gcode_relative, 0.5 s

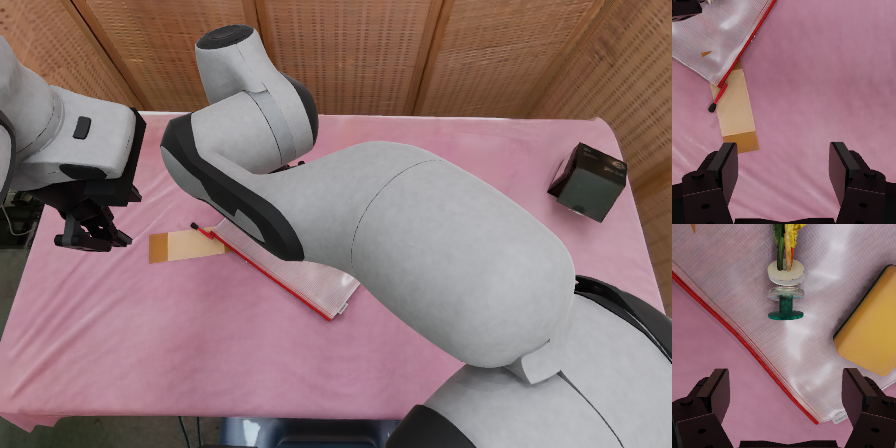R 522 107 184, -24 -7 -97, 32 -95 -1, 62. L 414 259 390, 0 0 -100, -100 -2 0, 50. Camera 230 -12 851, 37 1 -93, 4 -100 1

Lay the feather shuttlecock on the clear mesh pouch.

M2
